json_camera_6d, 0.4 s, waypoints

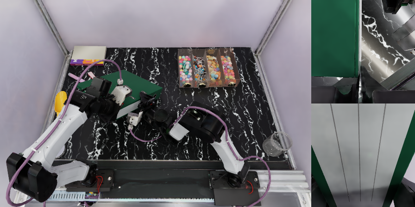R -80 -17 1000, -73 -58 36, 29 -74 -61, 68. L -172 59 878, 33 15 93, 73 58 -36, 3. Camera 949, -2 -51 -86
{"right": {"position": [-0.080, -0.017, 1.000], "rotation": [-0.616, 0.345, -0.708, 0.286, -0.739, -0.610], "gripper": 0.068}, "left": {"position": [-0.172, 0.059, 0.878], "rotation": [0.592, -0.802, -0.079, 0.735, 0.577, -0.358], "gripper": 0.003}}

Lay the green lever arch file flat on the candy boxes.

{"right": {"position": [-0.080, -0.016, 1.000], "rotation": [-0.618, 0.340, -0.709, 0.285, -0.743, -0.605], "gripper": 0.027}, "left": {"position": [-0.175, 0.059, 0.872], "rotation": [0.582, -0.810, -0.078, 0.741, 0.567, -0.361], "gripper": 0.016}}
